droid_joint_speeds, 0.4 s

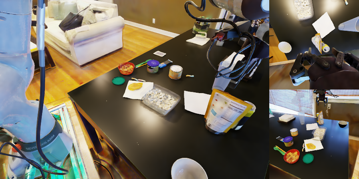R joints -19 28 -6 -86 5 116 60, 647 -281 264, 5 1 -100, 100 6 5, 88. Camera 141 -406 573, 40 64 -66, 84 -55 -2

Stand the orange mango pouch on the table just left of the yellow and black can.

[0.01, 0.00, -0.01, 0.00, 0.00, 0.00, 0.00, 0.00]
